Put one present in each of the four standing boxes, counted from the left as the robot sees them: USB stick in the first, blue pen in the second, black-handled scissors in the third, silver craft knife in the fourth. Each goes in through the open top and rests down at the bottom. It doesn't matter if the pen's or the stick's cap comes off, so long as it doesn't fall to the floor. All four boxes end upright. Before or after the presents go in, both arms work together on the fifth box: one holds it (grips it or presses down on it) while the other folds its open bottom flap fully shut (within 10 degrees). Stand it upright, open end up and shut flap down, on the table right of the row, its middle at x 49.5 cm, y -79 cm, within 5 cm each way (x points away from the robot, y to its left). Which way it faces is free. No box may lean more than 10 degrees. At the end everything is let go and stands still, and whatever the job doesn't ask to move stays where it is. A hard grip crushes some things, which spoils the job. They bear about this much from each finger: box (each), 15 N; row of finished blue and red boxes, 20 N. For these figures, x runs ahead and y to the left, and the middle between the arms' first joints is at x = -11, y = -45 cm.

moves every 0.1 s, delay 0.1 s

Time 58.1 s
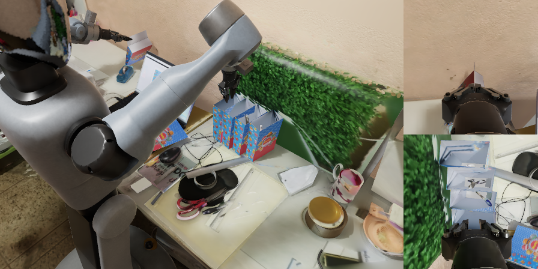C546 R527689482506598520427518434027e516573385 L408684603572547552564486424002e322608490

R492488483511498506500e511487459 L477456496488507489500
R489492468515498509508 L477460490490506491500e489504492
R483491462518496512508 L477463485491506492500
R480490459519496513510 L481468475492507493500
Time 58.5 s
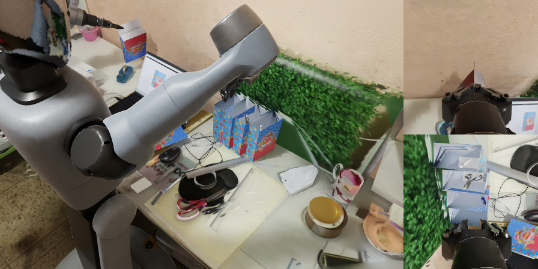C546 R524684472494591542427524437033e521572363 L401668597583544534551464422002e316609487

R479489461519496512506 L483472469494507494500
R479488461519496512508 L485476459495507495500
R480487462520497513506 L488480451496507496500
R481488463520497513508 L494480444498508496500
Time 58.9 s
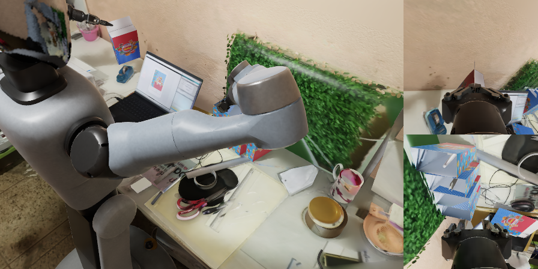C546 R516679455475570567425530441043e525587324 L393660578588543521540455420002e305620475

R482487463520497512506 L498481440500508497500
R482486463520497512508 L504483439500509497500
R483485464521497513506 L509485439500511498500
R484485465521497513508 L513494440499512501500
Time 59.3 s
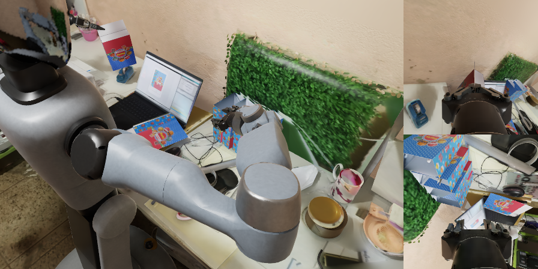C546 R510675441463546581423532446051e517611299 L393654557591540510530454416002e297631464

R486485466521498512506 L516498442499513501500
R488484466521498512508 L525499445499514500500
R490485465521498512506 L530500448499515500500
R490489470518497512507e461543489 L537500449498517500500
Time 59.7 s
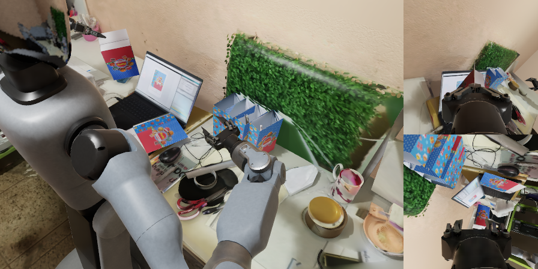C546 R503668426453512588419534452061e499642283 L402653535591540492513453413002e295628461

R488493476516496511505e468542497 L543502452498518501500e508483518
R486494492514494510505 L547501452499518501500e513480524
R485498505511492510500 L546502453499518501500
R482503524507489508500e511543535 L546503454498518500500
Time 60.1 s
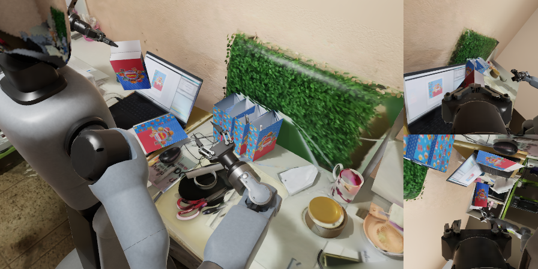C546 R497667421445487583418530451067e492658286 L421653516586541469491452413002e300622470

R480508537504487507500e512554549 L546503454498518500500
R479507550503485506500 L546504453498518501500
R479510557501484505500 L546502454499518501500
R483508549501487504500 L545503455499518501500
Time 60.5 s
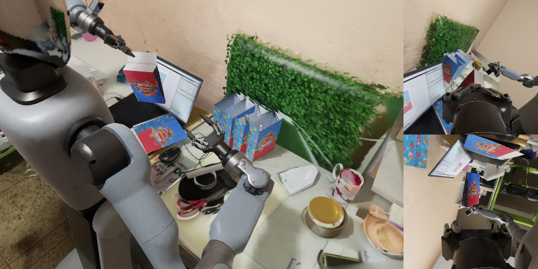C546 R487671439430479569428524435067e498674305 L441653497575540447469450419002e313615483

R488506539500490503500 L545503456499518500500
R496504520500495501500e513503526 L545504457498518500500e557474534
R501500507e511494507 L544503458498518501500e563473531
R503501500 L536502468500514501500
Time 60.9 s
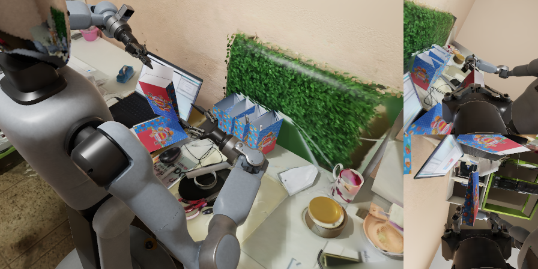C546 R484673448425477562434522428067e502681321 L460654477557538427449447432002e333608496

L528500477500510500500
L514501491500505500500
R501498501 L504500499
L500500504
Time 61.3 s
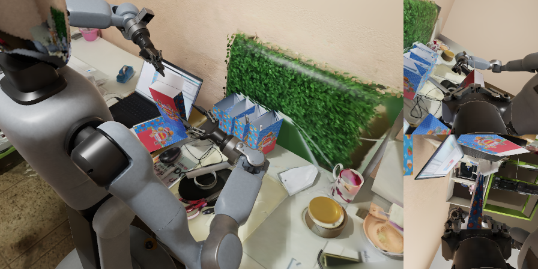C546 R484673449425477562434523429067e503680320 L467654471550538422442448437002e346604501

hold
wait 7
R493496505497499500500
R486493509495498500500
R480489511494497500500
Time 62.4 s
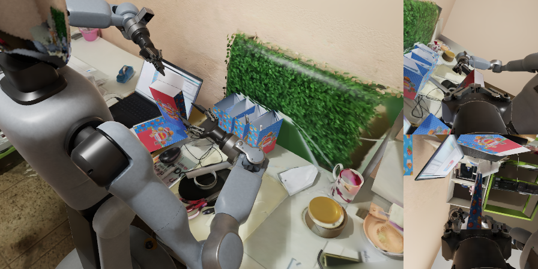C546 R482672451425479562434520427067e505679321 L467654471550538422443448437002e346604501

R478489512493497500500e513490504
R480490511494497499500e513490504
R483492508495497499500
R488494506497498500491
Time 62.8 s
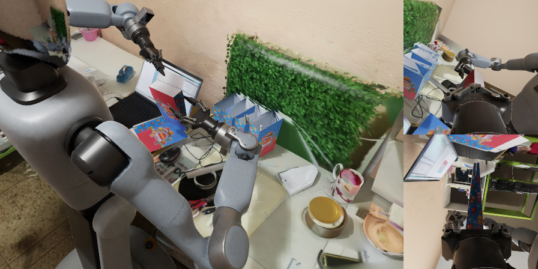C546 R474668455422485561437513424067e508677322 L467654471550538422443448437002e346604501

R492496504498499500491
R496498503499499500478
R497499501499499500482
R499501501499500500488e503496499
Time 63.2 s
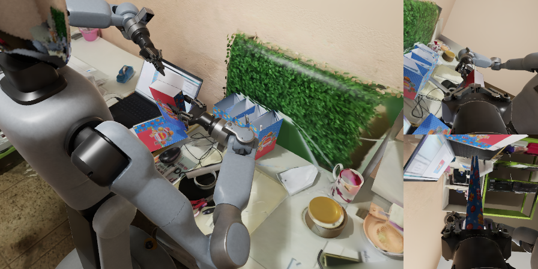C546 R472667456422486561438512423046e509676323 L467654471550538422443448437002e346604501

R499501500e503496499
hold
hold
R500500500500500500507
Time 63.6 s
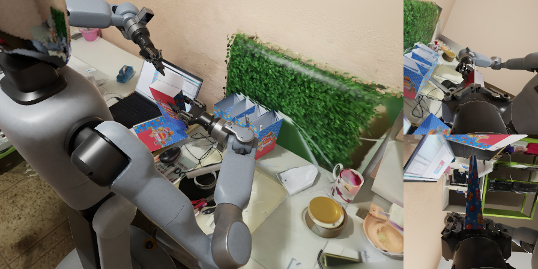C546 R472667457422486561438512423045e509676323 L467654472550538423443448437002e345605501

hold
L497497496498498498530
L495495493495496496530
L492495491496496495521
L491494490498496495506
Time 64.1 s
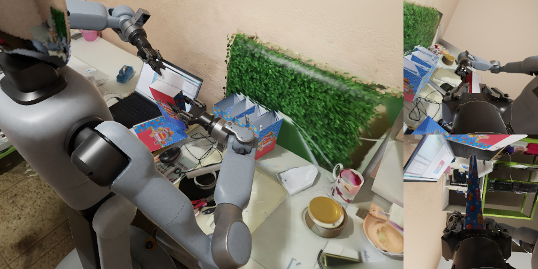C546 R472667457422486561438512423045e509676323 L465653470555532423443448437030e340606500

L491494490505498494500
L491496489511501494500
L492496488513502494500e484494491
L492498489513501494500
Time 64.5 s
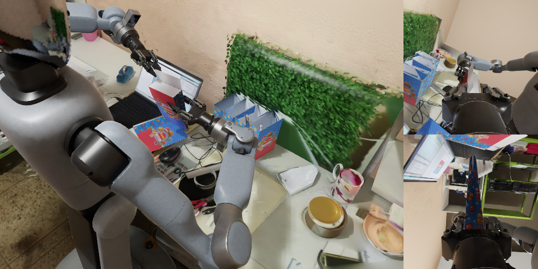C546 R472667457422486561438512423045e509676323 L462651467559536428440460431032e332607496

L491503489514500495500
L492505488514501495500
L493506488513501495500
L495506491511500496500
